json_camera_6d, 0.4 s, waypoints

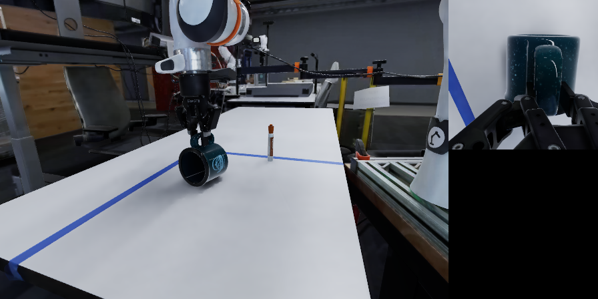R -64 -23 631, 5 96 27, 80 12 -58, 32. Camera 275, -3 -96 -29
{"arm": {"position": [-0.064, -0.023, 0.631], "rotation": [0.592, -0.250, 0.766, 0.804, 0.118, -0.582], "gripper": 0.032}}

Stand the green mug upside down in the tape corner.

{"arm": {"position": [-0.051, -0.029, 0.632], "rotation": [0.571, 0.110, 0.814, 0.800, 0.149, -0.582], "gripper": 0.033}}
